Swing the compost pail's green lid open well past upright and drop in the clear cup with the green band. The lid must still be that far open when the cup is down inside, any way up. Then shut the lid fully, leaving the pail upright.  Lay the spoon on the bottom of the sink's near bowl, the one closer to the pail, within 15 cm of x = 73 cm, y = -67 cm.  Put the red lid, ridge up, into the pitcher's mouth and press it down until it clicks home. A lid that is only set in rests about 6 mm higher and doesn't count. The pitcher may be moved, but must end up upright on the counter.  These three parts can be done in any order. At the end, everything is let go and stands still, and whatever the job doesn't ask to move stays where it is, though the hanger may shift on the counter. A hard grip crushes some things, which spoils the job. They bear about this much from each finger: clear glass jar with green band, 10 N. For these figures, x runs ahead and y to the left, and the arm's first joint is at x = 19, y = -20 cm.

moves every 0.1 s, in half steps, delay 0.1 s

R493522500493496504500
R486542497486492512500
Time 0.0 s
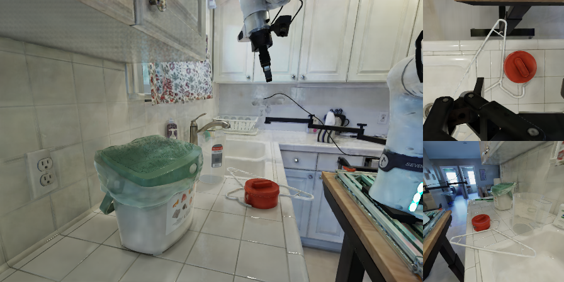C512 R552491440526596488473495404089e633405383

R476570497476486518491
R469588497470484523491
R473582499473486521494
R470584498472484523495
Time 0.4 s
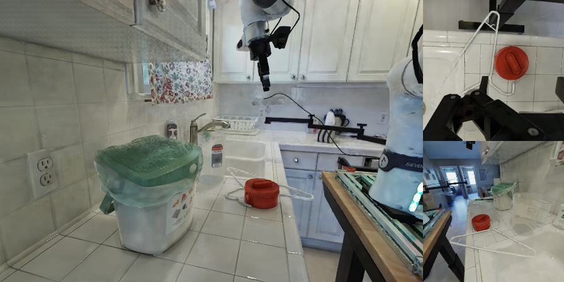C512 R549501439519596478480482404080e630405385

R466584496472484526495
R465576495473484525495
R469582494476486526493
R468588492480486528493
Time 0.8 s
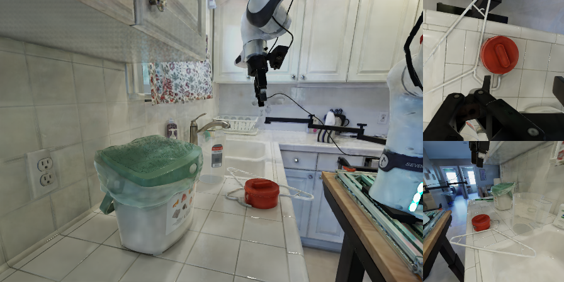C512 R546513438511593466489467406075e624406389

R470594491482488531493
R478570493487490523500
R483570490492494524493
R482572488497496528493
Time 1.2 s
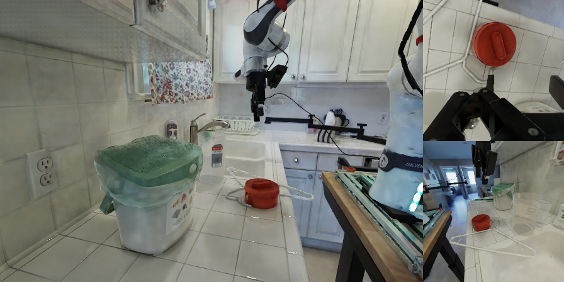C512 R543526437503591459498459409066e619407391

R483584482499496534495
R492566484499498527500
R498570482505500528492
R498572479510502532492
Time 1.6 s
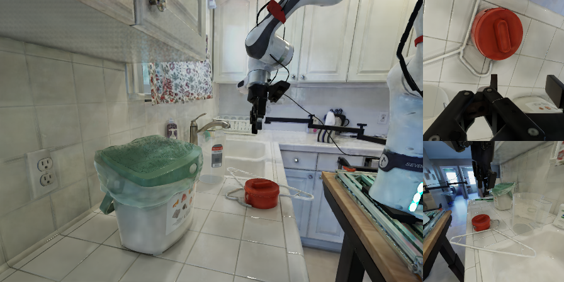C512 R541537435491591459504459409059e617407392

R499578477512504535494
R513582465519502535494
R524580460523498535494
R524562464523496528500
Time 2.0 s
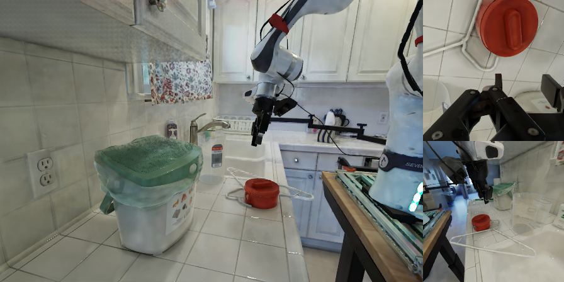C512 R541549431475591466509467406046e616407391

R538538460532488522500
R545516460540482516500
R546504454543478514500
R546496450541476511500
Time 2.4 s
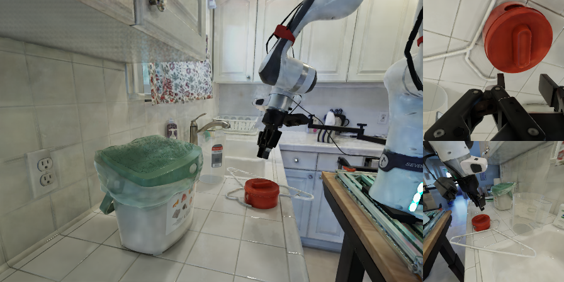C512 R547557426471593479518484403046e618407389

R539494457534480508500
R523500470523486509500
R509506484514492507500
R498512494509496506500
